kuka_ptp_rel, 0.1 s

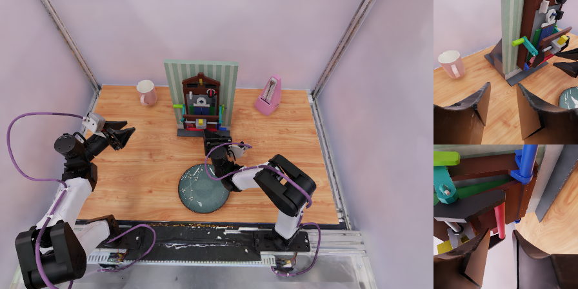R joints 46 104 40 49 37 103, 379 -21 135, 97 13 -21, -21 2 -98, 32. L joints 15 60 28 37 52 -3, 332 253 255, 80 -60 4, -60 -80 -1, 38. Camera -120 -49 917, 50 -1 -86, 1 -100 2

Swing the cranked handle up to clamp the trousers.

R: PTP_REL {A1 -0.37, A2 0.65, A3 0.62, A4 0.12, A5 -0.35, A6 -0.12}
R: GRIP(32.2)
L: GRIP(37.7)
